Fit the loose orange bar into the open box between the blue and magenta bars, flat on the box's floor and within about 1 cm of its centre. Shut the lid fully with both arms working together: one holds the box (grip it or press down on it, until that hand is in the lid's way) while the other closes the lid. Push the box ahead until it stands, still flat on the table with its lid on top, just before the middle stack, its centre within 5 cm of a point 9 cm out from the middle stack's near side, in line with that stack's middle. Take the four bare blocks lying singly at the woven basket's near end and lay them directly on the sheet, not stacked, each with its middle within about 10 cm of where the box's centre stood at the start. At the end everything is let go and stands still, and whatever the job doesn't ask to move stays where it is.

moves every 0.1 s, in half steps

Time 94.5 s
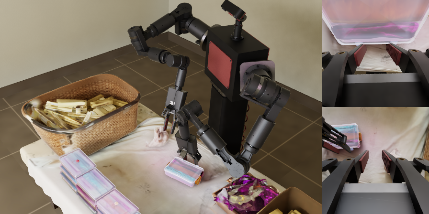C534 R509794626479593469420502560037e472715711 L538821596517595525417500556054e581771535

R484486509500502500500 L484500475
R486486510 L484500475500502500500
R486488510500504500500 L484500475
R484488509 L486500476499502502500
R486486508 L486500476
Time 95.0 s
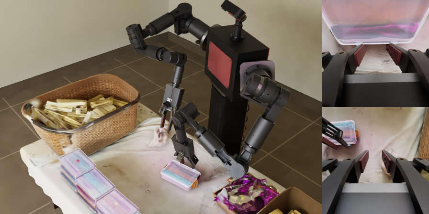C534 R505791628479593470422502562037e470714713 L534821590517595525418500558054e580769532

R486486510501502498500 L484500475498502499500
R486486510 L484500475
R484486509498502499500 L484500475500502500500
R484486509 L484500475
R484488509500502500500 L484500475500502500500
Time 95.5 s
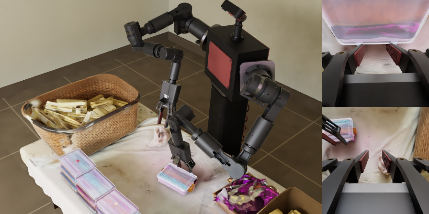C534 R501788631479593470423503563037e467712717 L530821583518595524420500560054e578767529

R486488510 L484500475
R486486510501504498500 L484500475497502501500
R486486510 L483500477
R486486510 L483500477500502500500
R484486509500502500500 L484500475500504500500
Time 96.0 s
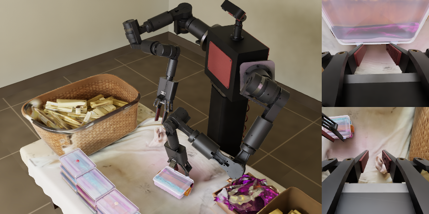C534 R498784633479593471424504565037e464710719 L525821577518596523421500562054e576764526

R484486509 L484500475
R486488510498502499500 L483500477
R486488510 L483500477500502500500
R484486509500502500500 L483500477499504502500
R486486508 L483498477
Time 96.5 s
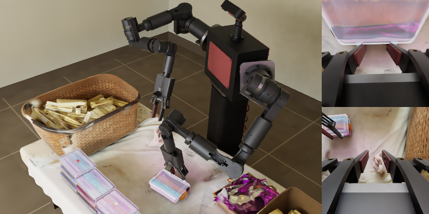C534 R494781636479593470425504566037e462708723 L521821571518596522423500564054e574762524

R486488510500504500500 L483500477498502499500
R486486510 L481500476
R486486510 L481500476500504500500
R484486509499502497500 L483500477
R484486509 L483498477499502502500
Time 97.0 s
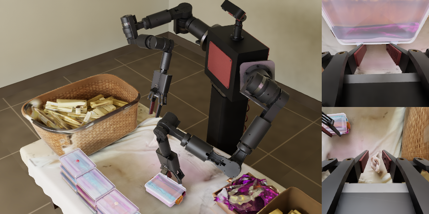C534 R490777638479593471427505568037e460706726 L517821565519596521425500566054e571759522

R484488509500502500500 L483500477
R486488510e492480510 L483500477500502500500
R486486510500502500500e491480512 L483500477500504500500
R484486509500504500500 L480500478
R486488510 L480500478498502499500
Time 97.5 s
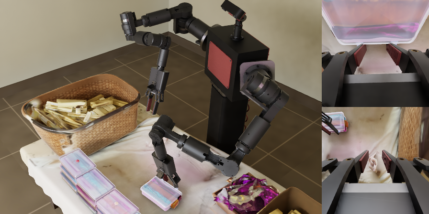C534 R487774641479593471428505569037e458703729 L512821559519596520427500568054e568757521

R486486510501502498500 L481500476498504499500
R486486510 L481498476
R484486509498502499500 L480498478499502502500
R484486509 L480500478499504502500
R486488510500504500500 L483500477
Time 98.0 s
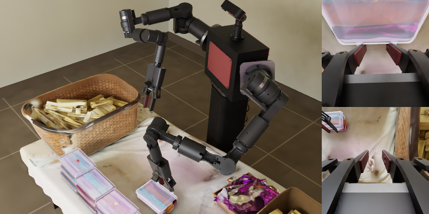C534 R483771643479593471430506571037e456701733 L507821553519596519429500571054e565754520

R486488510 L483500477500502500500
R486486510e492480516 L480500478500504500500
R484486509500502500500e493478519 L480500480
R484486509 L478500479497504501500
R486488510499502497500 L480500478
